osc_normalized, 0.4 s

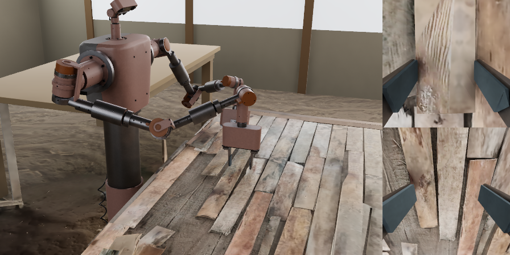R 578 -114 131, 0 1 -100, 100 0 0, 75. L 421 359 27, 0 -36 -93, -100 0 -1, 63. Camera 943 -1679 864, -32 88 -34, 94 34 0

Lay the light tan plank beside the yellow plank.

[0.000, 0.000, 0.000, 0.000, 0.000, 0.000, -0.88, -0.001, 0.001, -0.029, 0.000, 0.000, 0.000, 0.45]
